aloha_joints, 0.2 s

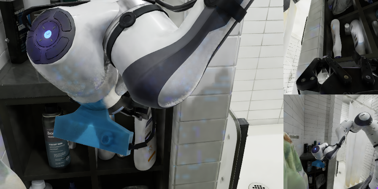R joints 19 30 30 -117 -75 119 139, 507 328 252, 56 -42 -71, 63 78 3, 61. Camera -39 474 599, 84 -28 -47, -31 -95 0
[0.335, 0.523, 0.517, -2.045, -1.311, 2.077, 2.418, 0.69]

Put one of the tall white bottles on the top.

[0.417, 0.632, 0.454, -2.010, -1.461, 2.023, 2.531, 0.68]
